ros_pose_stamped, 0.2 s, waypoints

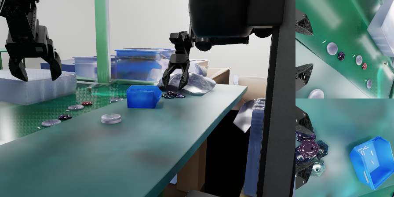R 258 -236 38, 0 57 -82, 100 0 0, 58. L 388 372 152, 45 -54 -71, -77 -64 0, 60. Camera -196 867 257, 45 -86 -22, -88 -47 0
right_pose: {position: {x: 0.2584, y: -0.2359, z: 0.0383}, orientation: {x: -0.674, y: -0.675, z: -0.212, w: 0.211}}
right_gripper: {position: 0.0584}
left_pose: {position: {x: 0.3878, y: 0.3724, z: 0.1516}, orientation: {x: 0.838, y: -0.390, z: 0.345, w: 0.162}}
left_gripper: {position: 0.0602}

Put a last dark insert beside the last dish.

right_pose: {position: {x: 0.2590, y: -0.2358, z: 0.0312}, orientation: {x: -0.674, y: -0.676, z: -0.212, w: 0.211}}
right_gripper: {position: 0.0599}
left_gripper: {position: 0.0603}
